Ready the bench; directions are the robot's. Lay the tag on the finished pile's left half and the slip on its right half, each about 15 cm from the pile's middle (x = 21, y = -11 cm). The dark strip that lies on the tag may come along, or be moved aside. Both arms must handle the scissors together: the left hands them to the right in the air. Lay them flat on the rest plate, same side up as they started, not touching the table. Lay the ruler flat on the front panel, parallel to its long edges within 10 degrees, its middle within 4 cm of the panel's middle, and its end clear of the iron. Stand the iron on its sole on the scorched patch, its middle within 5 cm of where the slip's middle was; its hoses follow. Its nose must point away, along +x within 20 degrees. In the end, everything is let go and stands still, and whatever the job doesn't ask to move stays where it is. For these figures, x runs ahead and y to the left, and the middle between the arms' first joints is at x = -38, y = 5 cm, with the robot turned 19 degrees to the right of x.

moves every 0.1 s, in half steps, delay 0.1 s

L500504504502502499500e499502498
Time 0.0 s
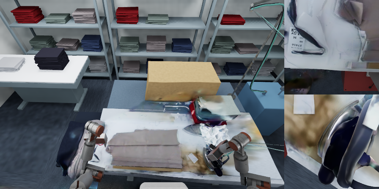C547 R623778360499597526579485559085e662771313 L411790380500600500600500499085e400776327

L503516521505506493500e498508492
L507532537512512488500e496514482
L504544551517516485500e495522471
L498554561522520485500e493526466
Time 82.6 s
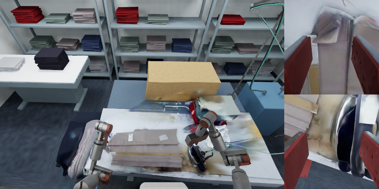C547 R591777374500600501594500533045e639757340 L421803388500600499502501600033e413779325

hold
hold
hold
hold
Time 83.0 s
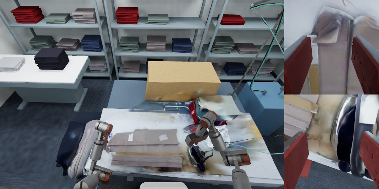C547 R591777374500600501594500533045e638757340 L421803388500600499502501600033e413779325

hold
hold
hold
hold
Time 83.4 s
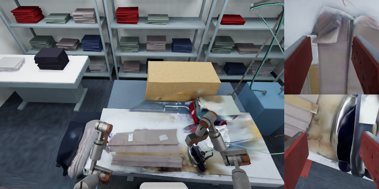C547 R591777374500600501594500533045e638757340 L421803388500600499502501600033e413779325

hold
hold
hold
hold
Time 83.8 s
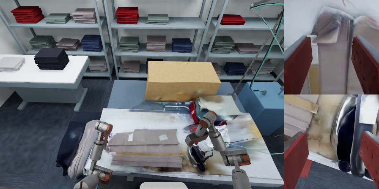C547 R591777374500600501594500533045e638757340 L421803388500600499502501600033e413779325

done
